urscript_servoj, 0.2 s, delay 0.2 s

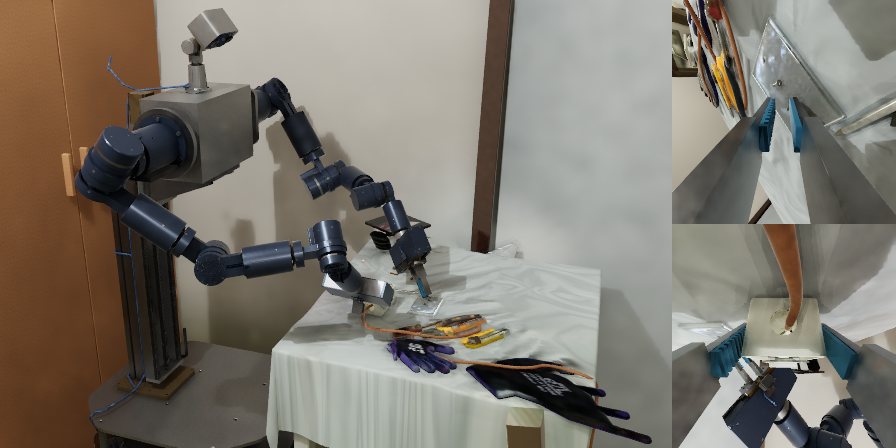R joints 142 -105 68 45 51 -72 -63, 500 -43 32, 7 76 -65, -100 9 0, 61. L joints -124 -97 144 -65 -15 49 83, 615 70 31, 51 -46 -73, -48 56 -68, 14. Camera 994 -1677 871, -32 88 -34, 94 34 0
servoj([2.4719, -1.8378, 1.1905, 0.7844, 0.8925, -1.2574, -1.0922]) # right
rq_move(87) # right
servoj([-2.1573, -1.6878, 2.5186, -1.1396, -0.2608, 0.8490, 1.4473]) # left
rq_move(217) # left

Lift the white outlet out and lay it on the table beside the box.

servoj([2.4696, -1.8379, 1.1915, 0.7836, 0.8955, -1.2606, -1.0940]) # right
rq_move(109) # right
servoj([-2.1638, -1.6818, 2.5183, -1.1973, -0.2750, 0.9128, 1.4315]) # left
rq_move(223) # left
